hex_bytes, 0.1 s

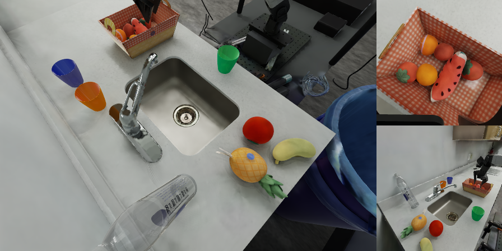R -132 389 650, -44 89 7, 29 6 96, 64. Camera 515, 0 89 45, 100 0 0

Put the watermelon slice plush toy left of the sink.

80A81280A7C57E38D5226
